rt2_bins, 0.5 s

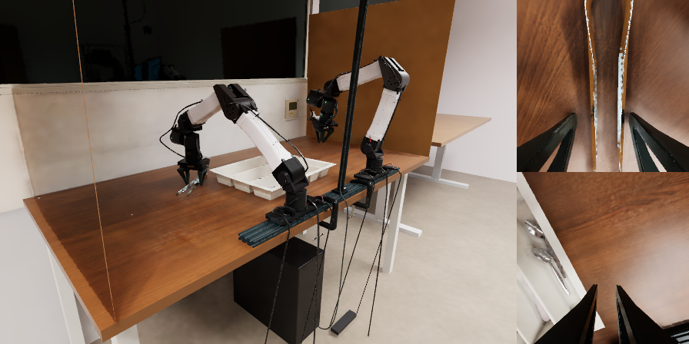R 262 -247 130, 23 -11 -97, -36 -93 2, 21. L 460 312 13, 2 1 -100, -84 -54 -2, 58. Camera -530 913 428, 69 -66 -31, -69 -72 0

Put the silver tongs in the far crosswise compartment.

0 129 120 130 128 127 121 195 128 128 128 128 128 128 93
